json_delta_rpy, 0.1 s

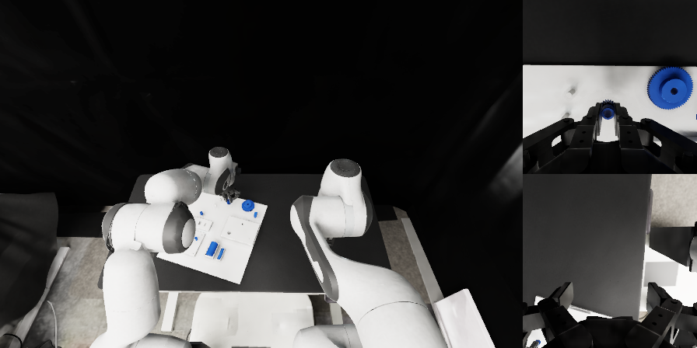R 334 -258 313, 0 0 -100, -100 3 0, 85. L 634 95 64, 1 1 -100, -33 -94 -1, 14. Camera -62 -61 1132, 62 0 -79, -3 -100 -2

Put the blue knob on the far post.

{"left": {"position": {"x": 4.4, "y": 7.6, "z": 0.5}, "grip": 0.00}}
